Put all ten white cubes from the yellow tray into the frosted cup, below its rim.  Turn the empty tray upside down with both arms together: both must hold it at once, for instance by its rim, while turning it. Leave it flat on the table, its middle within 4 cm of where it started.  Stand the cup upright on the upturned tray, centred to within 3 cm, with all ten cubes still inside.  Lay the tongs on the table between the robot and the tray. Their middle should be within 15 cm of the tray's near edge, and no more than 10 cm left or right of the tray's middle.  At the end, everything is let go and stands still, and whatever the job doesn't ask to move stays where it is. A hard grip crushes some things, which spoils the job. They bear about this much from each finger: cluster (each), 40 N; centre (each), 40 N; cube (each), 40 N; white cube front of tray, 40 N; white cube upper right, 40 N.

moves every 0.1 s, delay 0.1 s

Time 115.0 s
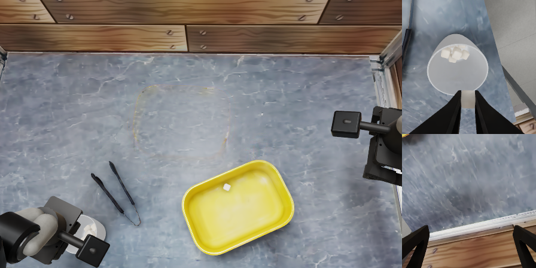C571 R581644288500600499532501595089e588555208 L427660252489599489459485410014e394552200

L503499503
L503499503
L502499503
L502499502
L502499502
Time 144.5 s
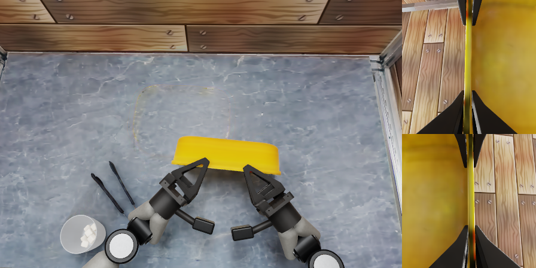C571 R520653284442488581500401485007e570639168 L500653288571488570502599515008e413637193

R500510486 L500510483497500501500
R501510486497500499500 L502510483497500501500
R500510486e490502483 L501511483
R500511485e487504483 L501511484e504504481
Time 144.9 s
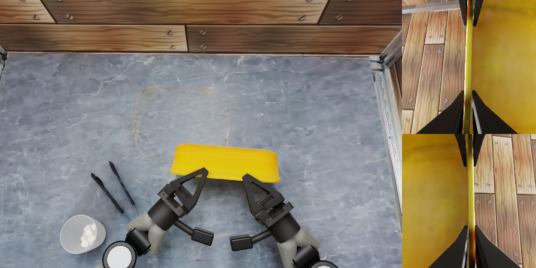C571 R520654280442489580500401486007e566640163 L500654283570489570502599514008e414639187

R500512486497501500500 L500512484e506505480
R500512487497501500500 L500513484497500500500
R501513487 L501513484497501500500
R500514486 L501514484497501501500
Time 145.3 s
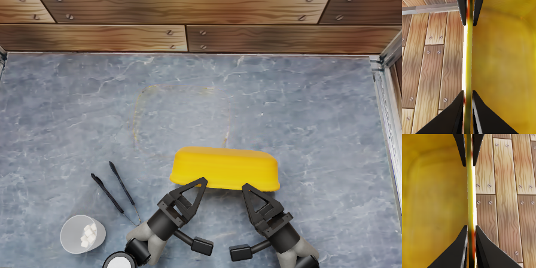C571 R519656275443489581501401487008e563641158 L499656279570488571503599513009e415640181

R500515486497501499509e492500486 L500515484496501502500e504502483
R500515486496501498500e491500485 L500515485496500502509e506503482
R501512488493501501519 L500511487493500499518
R501507491491500503519 L500506490491500497518
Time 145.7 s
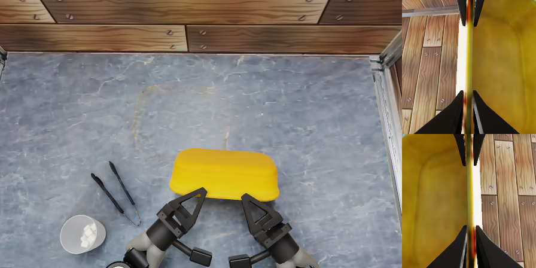C571 R519660271443493582500400492016e561640154 L499660274570493571502600508016e415639176

R499503492493500501522 L501502490493501499521
R498501494495499497511 L503501491496501502512
R498504494495500496517e495498490 L502504492495501504517e501499488
R499504494495500496512e493499490 L502504491495501504512e501499488
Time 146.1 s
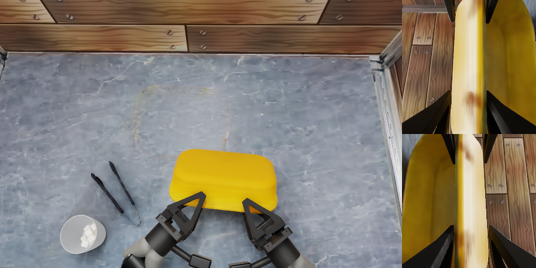C571 R519661269443499582501400499039e561639150 L498661272570499571500600501038e414638174

R498504494494500496519 L505503490494501503519
R498504496494500495514 L506503491494501504514
R498504496494500495520 L504504492494501504521
R499506496493500495514 L504505492494501504514
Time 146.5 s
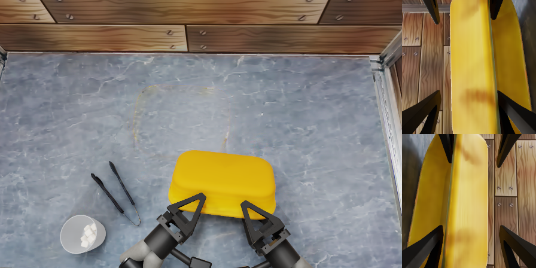C571 R518662267443510581494400508065e560638147 L498662271569510571492599494064e413637171

R499507496493500495520 L504506493493501505521
R499506497493501495514 L504506494493501505514
R500509497493501495510 L504508493493501504510
R500511497493500495500 L504511491493501504500e490493505
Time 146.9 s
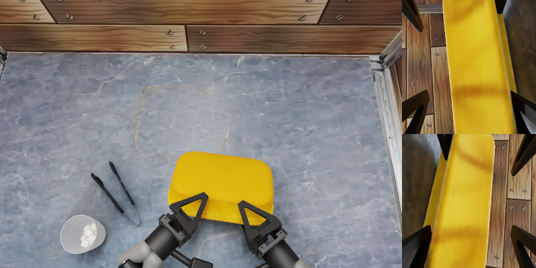C571 R518664266444520580489402517085e560637145 L498664270568520570484598487084e411636171

R501513497494500495500 L504513490493501503500e490492507
R501512497494500495500 L503512493494502504500
R501514496495501496500 L501512495495501504500
R502514496496501496500 L503513493495501503500
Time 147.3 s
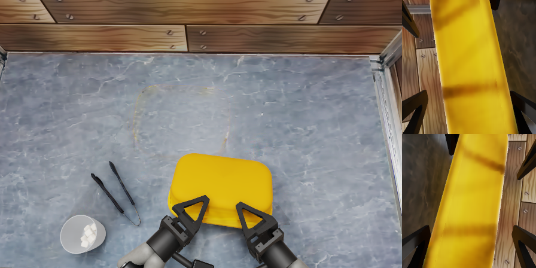C571 R518670264445531578483405526087e561636145 L497670268566531568477595478086e408634173

R502515496495500496500 L503514492496501502500
R501516497495500496500 L502515493496501502500e494495508
R502516497496501497500 L502514493496501503500e492494510
R502517496496501497500 L501512493496502503500
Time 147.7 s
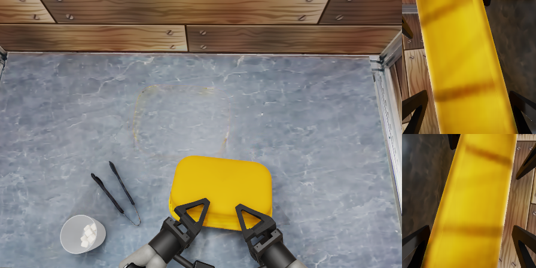C571 R518673263446536576479407530087e561635145 L497674267565536567474593474086e408634173

R502516496495500497500e508496502 L500513494496501503500
R502517495495500497500e510496503 L501514492496501502500
R502514495496500497500 L502511492496501502500
R502511495496500497500 L502508493496501502500e493494508
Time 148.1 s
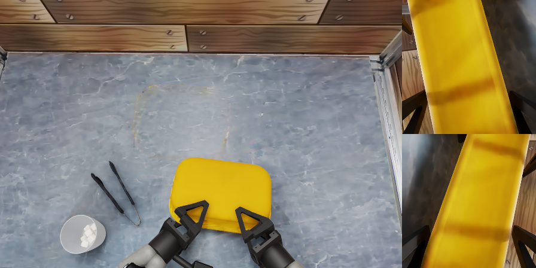C571 R519679262448542574476409535087e563634145 L496679266563543565469590470086e406632176

R504507492497500498500 L499504489497501501500e488489508
R507504490 L494501487
R509502487 L492501485
R507499487 L494499485
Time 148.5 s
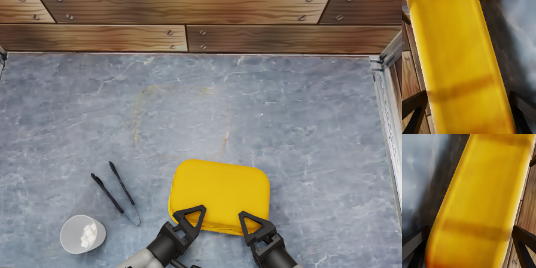C571 R522681258449545574476411538087e571628148 L494681263562546564467589468086e402628177

R509501487e596426582 L491500487
R509503484499497498500e577424598 L489499488e483481510
R512502486499497498500e553430600 L488498491e482478514
R514501488499497497500e530442585 L489497492
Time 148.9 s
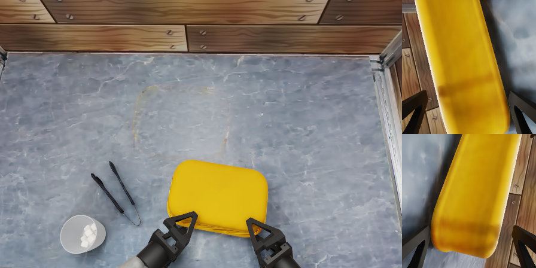C571 R526681255450544575477410538087e593612163 L489681260562546564468589468086e398623178

R513491492503497499500e513456556 L489487496503501496500
R510479502505499499500 L490477496506501493500
R507481510505500498500 L493485497504501496500e489482511
R504488512505500499500 L499498494e495491508
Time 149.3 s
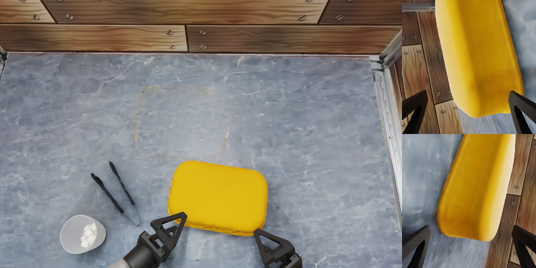C571 R529677251448544573476410537087e600596184 L484674260565538566472592473086e393616182

R503496507 L502500496
R502500501 L501500498
L501500497
R502500501 L501500497
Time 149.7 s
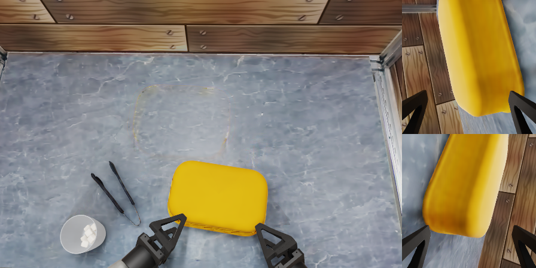C571 R529676253449543574476410535087e600595184 L485674259565539565472592473086e392615183

R502500500 L501500498
L501500498
hold
hold
